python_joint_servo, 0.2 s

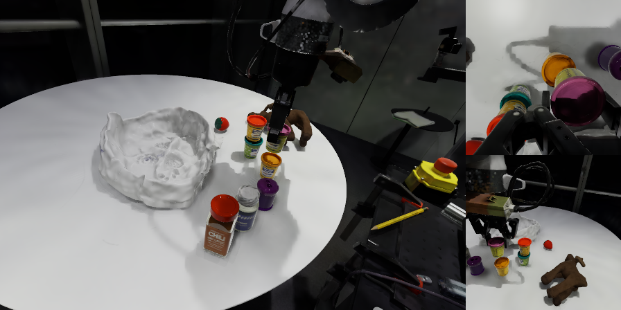R joints 26 6 -17 -146 4 153 -17, 451 66 130, 0 1 -100, -37 93 1, 51. Camera 278 477 366, 45 -68 -58, -77 -63 14
arm.servo_j([0.451, 0.097, -0.303, -2.547, 0.064, 2.662, -0.292])
arm.gripper.move(0.051)

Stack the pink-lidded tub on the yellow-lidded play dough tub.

arm.servo_j([0.450, 0.100, -0.315, -2.553, 0.039, 2.699, -0.275])
arm.gripper.move(0.010)
